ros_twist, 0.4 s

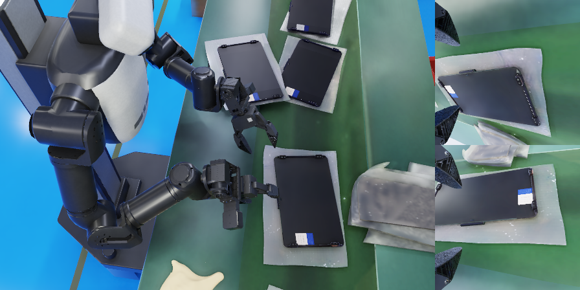R 479 -150 122, 53 19 -83, -83 -6 -55, 86. L 463 29 116, 53 -38 -76, 83 5 55, 85. Camera 404 -660 1242, -7 52 -85, 99 14 0

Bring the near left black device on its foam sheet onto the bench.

right_twist: {linear: {x: 0.001, y: -0.001, z: 0.000}, angular: {x: 0.00, y: 0.00, z: 0.00}}
right_gripper: {position: 0.085}
left_twist: {linear: {x: -0.005, y: 0.148, z: 0.089}, angular: {x: 0.16, y: 0.29, z: 0.14}}
left_gripper: {position: 0.085}
